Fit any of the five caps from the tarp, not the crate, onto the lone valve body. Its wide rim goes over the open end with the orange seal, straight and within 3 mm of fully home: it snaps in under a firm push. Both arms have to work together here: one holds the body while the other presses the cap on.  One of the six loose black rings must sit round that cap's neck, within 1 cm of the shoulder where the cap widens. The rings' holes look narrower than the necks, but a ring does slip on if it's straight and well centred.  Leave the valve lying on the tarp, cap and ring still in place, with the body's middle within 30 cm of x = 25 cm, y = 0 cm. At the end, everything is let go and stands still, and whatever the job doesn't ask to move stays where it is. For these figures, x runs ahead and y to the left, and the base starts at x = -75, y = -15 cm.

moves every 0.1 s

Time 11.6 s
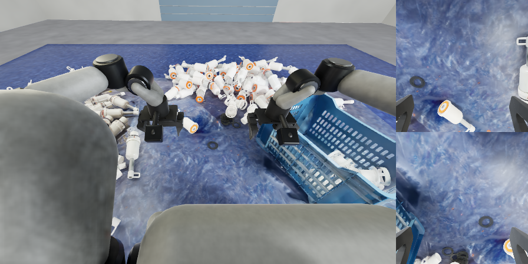C546 R553596334498600497400498500089e614539276 L470595337501600502400501497089e412539274

B505500500
L503498500 B510500500
L503498500 B515500500
L502499500 B518501500
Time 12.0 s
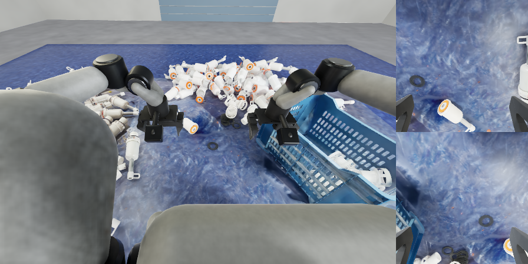C546 R553596335498600497400498500089e614539276 L470595337501600502400501497089e412539275

L502499500 B519501500
L502499500 B519501500
B519501500
B520501500
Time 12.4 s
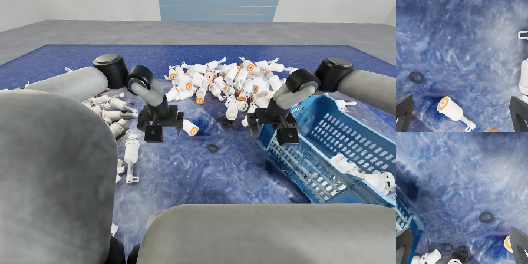C545 R558598334498600497400498500089e618541276 L474597337501600502400501497089e416541275

B520501500
B520501500
B520501500
B519501500
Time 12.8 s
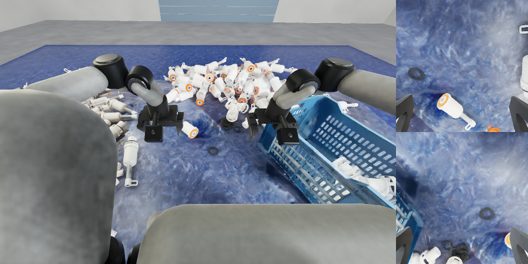C546 R558596336498600497400498500089e618539277 L475595339501600502400501498089e417540276

B519501500
B519502500
B519502500
B520502500
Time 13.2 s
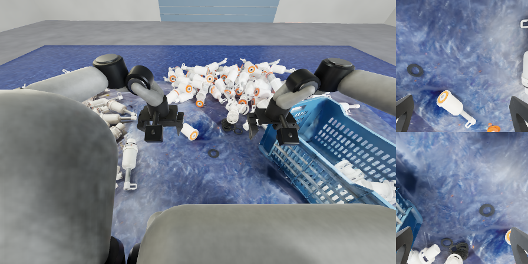C546 R556595335498600497400498500089e617538277 L473594338501600502400501497089e415538276

B520501500
B520501500
B520501500
B519501500
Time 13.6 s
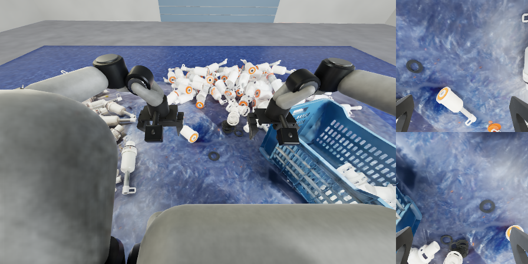C546 R556596334498600497400498501089e616539275 L473595338501600502400501498089e415539276

B519501500
B519501500
B519502500
B520502500
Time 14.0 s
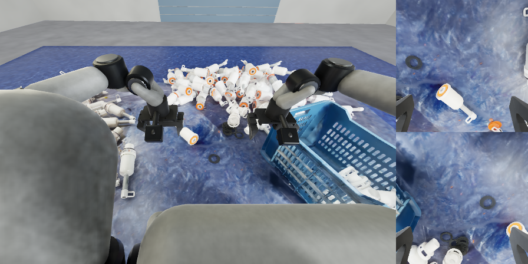C546 R557595336498600497400498498089e619538278 L474594337501600502400501496089e417538274

B520502500
B520501500
B520501500
B519501500
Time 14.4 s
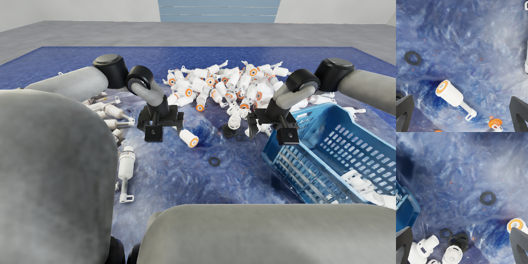C546 R556595334498600497400498499089e617538276 L472594336501600502400501496089e415538272

B519501500
B519501500
B520501500
B520501500
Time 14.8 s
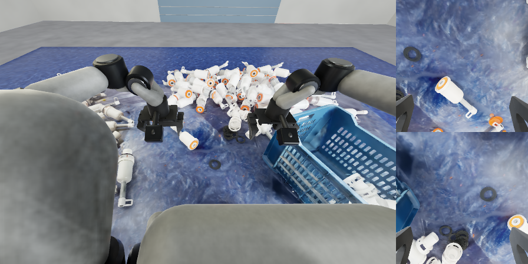C546 R554593332498600498400498501089e614536273 L470592335501600502400501498089e412536273

B520502500
B520502500
B519502500
B519501500
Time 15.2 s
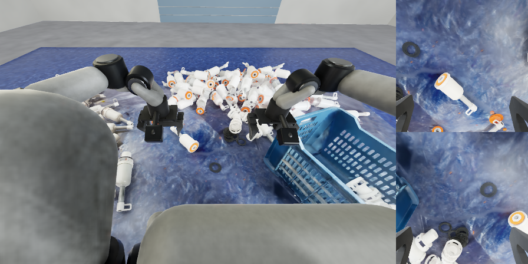C546 R556594335498600498400498501089e616537275 L473593338501600502400501498089e415538276

B519501500
B519501500
B520501500
B520501500
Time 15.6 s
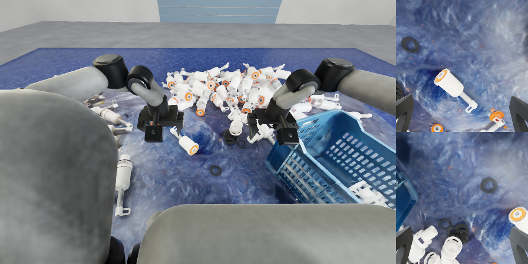C546 R555595336498600498400498500089e615538277 L471594339501600502400501498089e413538276

B520501500
B520502500
B519502500
B519502500
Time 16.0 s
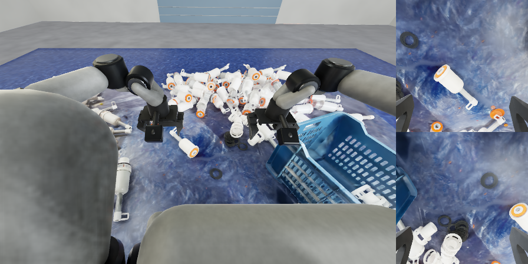C546 R554594336498600498400498501089e614537276 L470593339501600502400501498089e412538277

B519501500
B520501500
B520501500
B520501500
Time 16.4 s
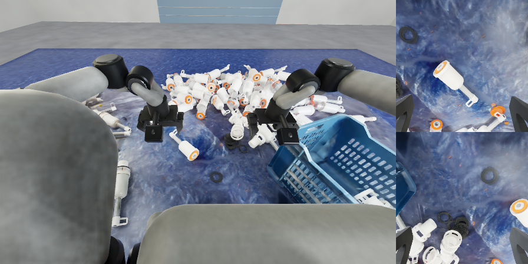C546 R554595336498600497400498500089e615538278 L470594339501600502400501497089e413539276

B520501500
B519501500
B519501500
B519502500
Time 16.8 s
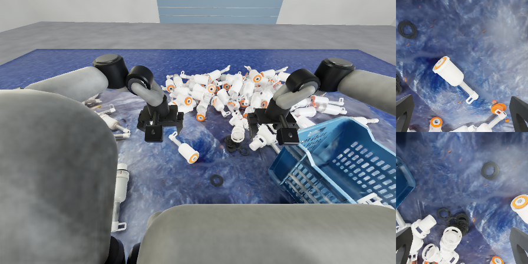C546 R560599332498600497400498500089e620542274 L476598335501600502400501498089e419542273

B519502500
B520502500
B520501500
B520501500
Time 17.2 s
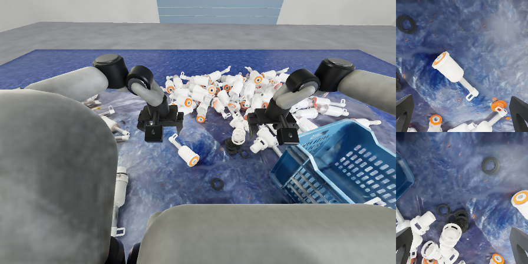C546 R554595335498600498400498501089e614538276 L471594338501600502400501498089e413538276

B520501500
B519501500
B519501500
B519501500
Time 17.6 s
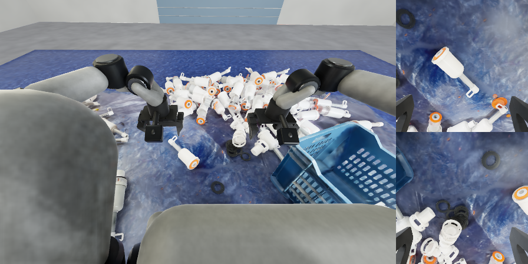C546 R555595333498600498400498501089e615539274 L472594336501600502400501498089e414539274

B520502500
B520502500
B520502500
B515501500
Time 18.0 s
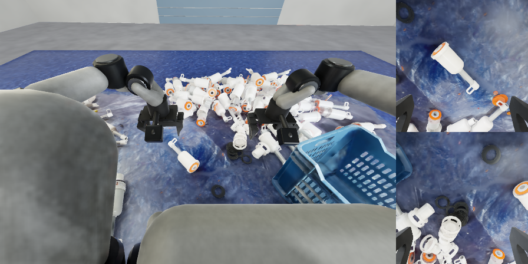C547 R556597332498600498400498502089e615540272 L472596336501600502400501499089e413540275

B510501500
hold
hold
hold
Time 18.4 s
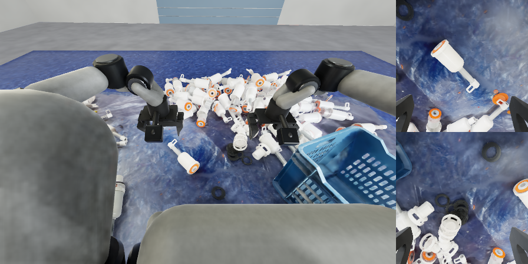C546 R560592336498600498400498501089e620535277 L476591339501600502400501498089e418536277

hold
R505510506502504500483 L501513506500495498500
R510520513505509499483 L503527511500491496500
R511527515505512500491 L505537512499489494500
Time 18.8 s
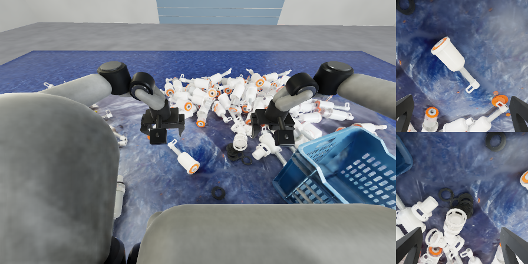C546 R562596341499600503400499508071e620537277 L477597342503600503400504491089e418540278

R511528513504511500500e502503495 L503537513499488494500e503514503
R511526514505511500500e501501496 L503535514499488494500e504512503
R513525515506512499500 L503533515500489494500
R508514510504508499500 L503519510500493496500
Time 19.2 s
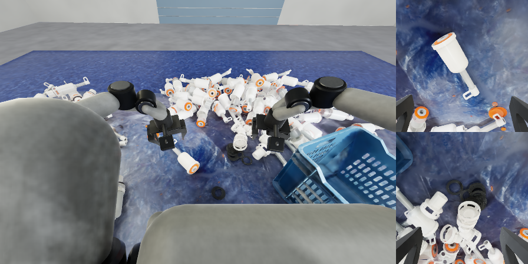C546 R566606346502599510403499522071e621539275 L478611347511599503403511476089e420546279

R507517507502507500500 L503523507499493496500
R508521512504509500500 L503528512500490495500
R511527515506511500500 L503536514499488494500
R513529514505512500500 L503538512499488494500
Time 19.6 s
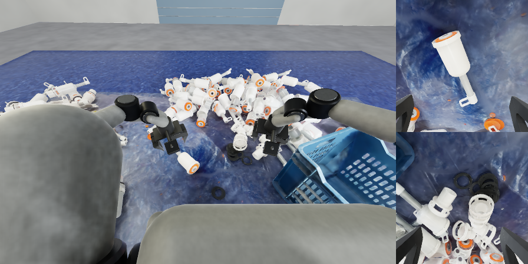C546 R571615351505599516406499534071e621544274 L479622352516599505408517464089e422554279

R511527515505511500500 L504535514500488494500
R511526517505511500500 L504534514500488494500
R510526516506512500500 L504535514499488494500
R510526516506512500500 L504535514500488494500
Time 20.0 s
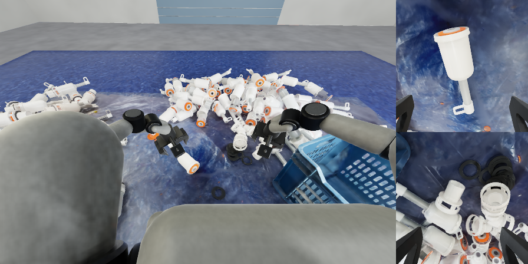C546 R576625357510597523413497549071e620551274 L480636358522597508417523450089e426564280

R510527515505511501500 L504535514500488494500
R506516510503507501500 L503522508499493496500
R507517510504507500500 L504522508499494496500
R509521515506510500500 L504527512501493496500
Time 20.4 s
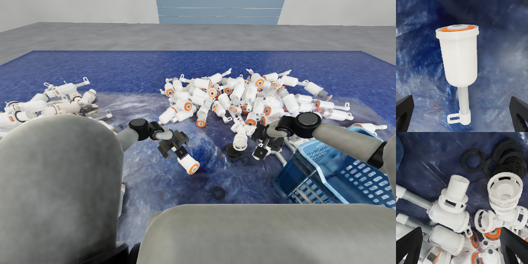C546 R580633363513595528419494558071e618557274 L482646362526596511424528441089e431572281

R511527516506512500500 L505532512500491496500
R511531513505512500500 L509536505499494497500
R511529517506512500500 L511533506500497498500
R510525516506511501500 L511527506
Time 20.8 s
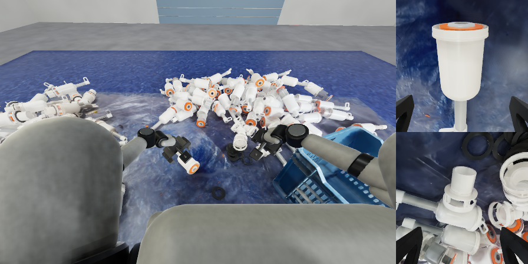C546 R586644369520592533429490570071e613567275 L484659365528595513429529436089e438578283

R508526515505510501500 L507514503
R508526515505509500500 L503503501
R507525513504508500500
R502515508502504501500 L499499501
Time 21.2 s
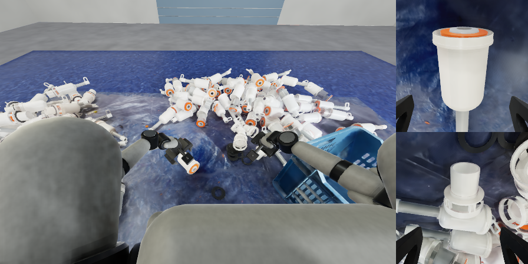C546 R589654373524591535437487576071e608574277 L486662365528595513429530436089e441580284

R502511507
R504510508
R504512506
R500509506
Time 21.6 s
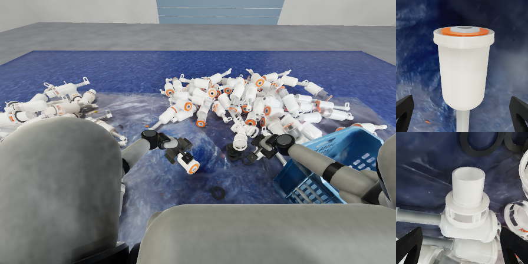C546 R591660374524591535438487578071e605577278 L486662366529595513429530436089e441580284

R500506507501500501500
R501504507
R501503506
R500504505
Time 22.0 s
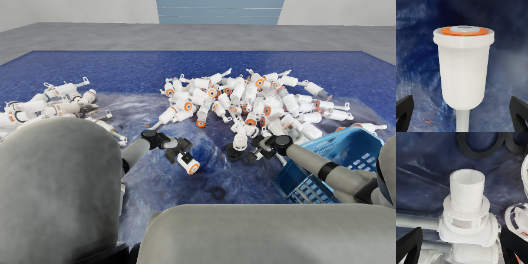C546 R591662376524591535439486578071e603578280 L486662366529595513429530436089e441580284

R501504505
R501502504
R500500503
R499498504
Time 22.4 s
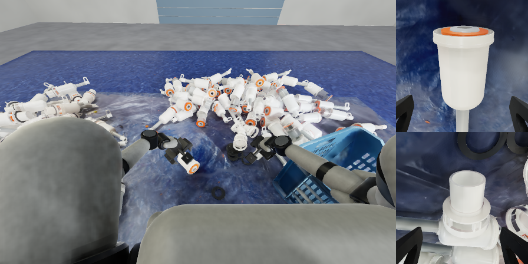C546 R591664377524591535439486578071e601579280 L486662366529595513429530436089e441580284

R500498503
R500498502
R500498502
R500498502
hold
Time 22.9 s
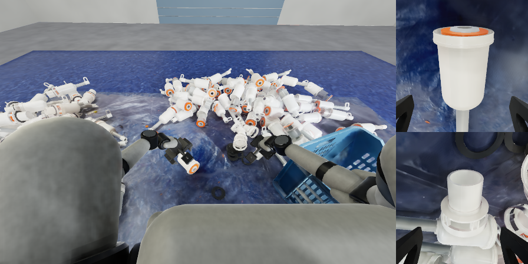C546 R591663377523591535438486577071e601579281 L486662366529595513429530436089e441580284

hold
hold
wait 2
R502514506501501499500 L503513504
R505527513 L505526507
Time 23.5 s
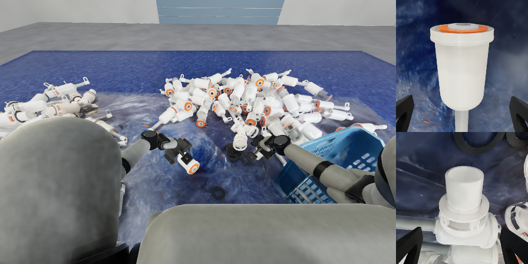C546 R594666379525590536439486578071e598579283 L485666366528595513429530436089e443580286

R502526511 L507525505
R498524512501499500500 L513522506
R500524519 L512523512
R499517513 L510517508
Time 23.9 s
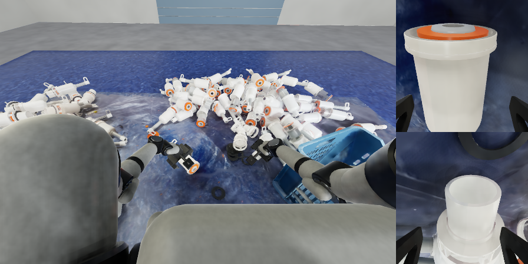C546 R598678383527589536439487578071e585581293 L486677367528595512429529435089e453582291

R491513510 L513513505
R493514514 L512513508
R494521505e474522510 L510514505
R487528499497499502500 L509513505
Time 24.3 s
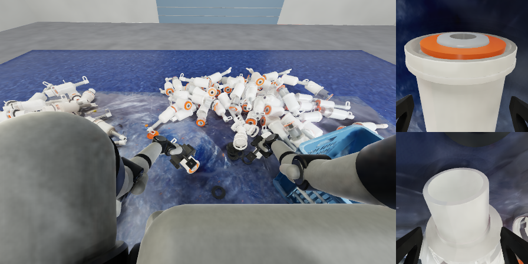C546 R595681390525589539438484577071e572584300 L488682370529595514430531436089e456585295

R494523497 L505512503
R502512500 L500513500
R504507499499501499460 L501508499500500501460
R502504499499501500460 L502503501500500501460
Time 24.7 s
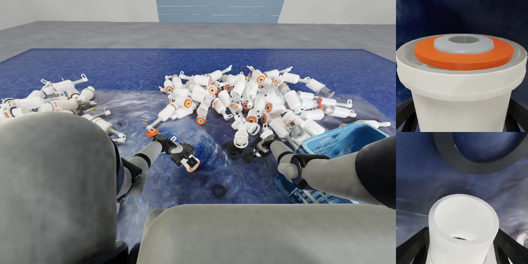C545 R597679388525589538438485577056e574582299 L490679369529595514430531436073e458583293

R499503499499500500460 L501502500500500501460
R498503500499499500460 L501501500500500500460
R498503500500500500460 L501501500500500500460
R499502500500500500460 L502502500500500501460
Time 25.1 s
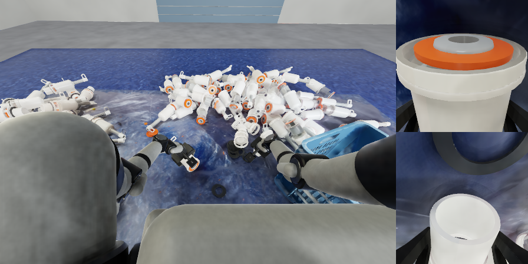C545 R596679388525589538438485577053e573580300 L490678369529595514430531436071e457583293

R500484501 L502484500
R502466500 L501467500
R502452499e487417540 L497456501
R502437512503499499490e482428527 L491456503
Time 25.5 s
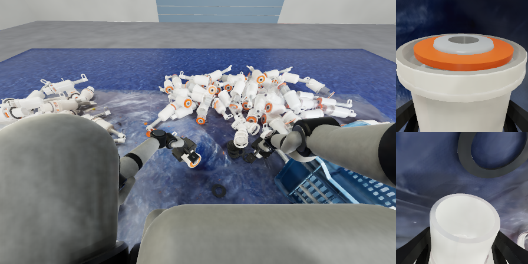C545 R595671383523591534438488577053e571561310 L492666369529595513430530435071e449583288

R506453519505501498490 L494475500
R504480513504501498490 L498493500
R500503498
R500508493
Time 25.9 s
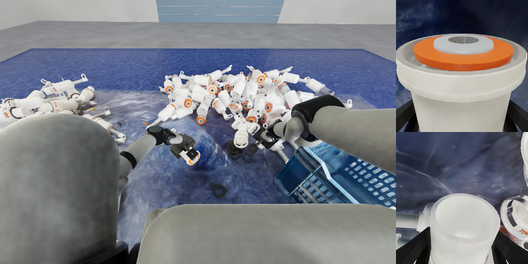C545 R596661388525589537438485577053e568552313 L491661369528595514429530436071e445581287

R502503499
R501501502
R501500502
hold
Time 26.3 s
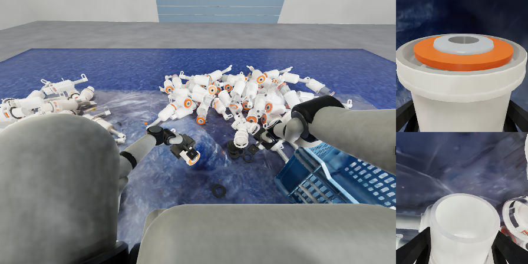C545 R596662388525589538438485577053e568551313 L491662369528595514430530436071e445581287

hold
hold
R500478500500497503490 L501480499501503499490
R500457502499494506490 L502461497501505499490
R501461505501496503490 L500468501502504500490
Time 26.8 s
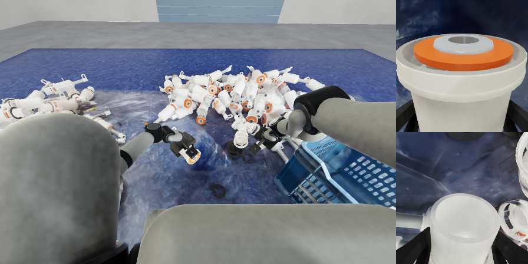C545 R595656387519591537435483574053e568546314 L492655368530595513428531438071e443578286

R501455509502495504490 L507469493503507499490
R498472497501497502490 L508480490502506499490
R501466495499495504490 L514474483502509499490
R500472496501497502490 L510481487501506499490
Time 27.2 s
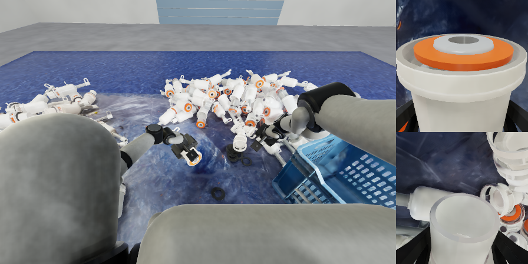C546 R591655389513591540432478570053e565546316 L491658367532594512423533446071e438580288

R496478490499495505490 L514478484502508498490
R495486490501497503490 L508484491502505499490
R492488484499495505490 L511481485502507499490
R494491486500497502490 L509485489501504499490
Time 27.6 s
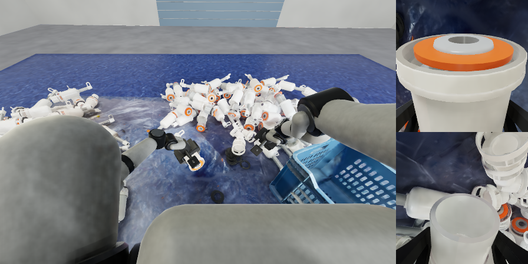C546 R587659384505590542430473566053e565549313 L494662360534593512420536453071e438582284

R494487487500496502490 L511484486501506499490
R488489482500492506490 L514477484502508499490
R489492483500494505490 L511481487501506499490
R487495477499494505490 L513479485502507498490
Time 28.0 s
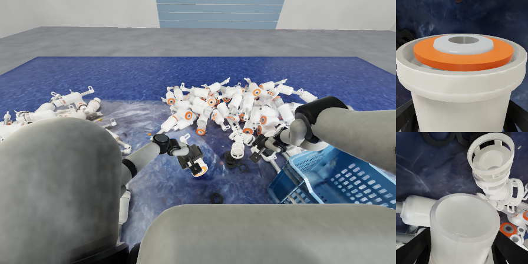C546 R582664376496590544427467561053e565551309 L497663353536593510416537460071e438581281

R485494477500492505490 L513478484502508498490
R481493472500491507490 L517475478502510498490
R480492469500490508490 L519471478503511498490
R481492470500491507490 L518471480503510498490
